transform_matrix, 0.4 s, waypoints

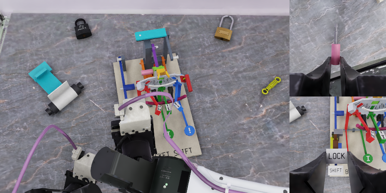R 226 42 229, 90 15 -41, 17 -99 0, 33. L 108 168 51, 56 -20 -80, -33 -95 1, 13. Camera 5 6 868, 42 1 -91, 0 -100 -1
right matrix: 0.404 0.169 0.899 0.226 0.072 -0.986 0.153 0.042 0.912 0.004 -0.410 0.229; gripper: 0.033
left matrix: 0.761 -0.326 0.560 0.108 -0.259 -0.945 -0.199 0.168 0.594 0.007 -0.804 0.051; gripper: 0.013

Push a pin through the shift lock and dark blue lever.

right matrix: 0.404 0.169 0.899 0.226 0.072 -0.986 0.153 0.042 0.912 0.003 -0.410 0.229; gripper: 0.000
left matrix: 0.764 -0.325 0.558 0.109 -0.263 -0.946 -0.190 0.166 0.590 -0.002 -0.808 0.058; gripper: 0.000
